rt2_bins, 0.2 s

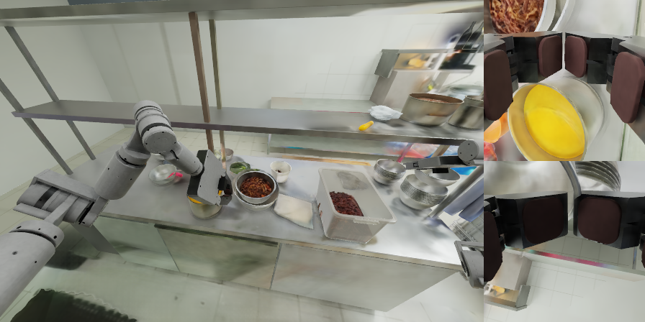R 760 -923 226, 70 -29 -66, 24 96 -17, 4. L 567 64 220, 45 -26 -86, -85 15 -50, 14. Base. Camera 54 -1 769, 82 1 -58, 0 -100 -1

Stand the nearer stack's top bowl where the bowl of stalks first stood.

0 129 128 132 128 127 128 244 128 128 128 128 128 128 220 128 128 128
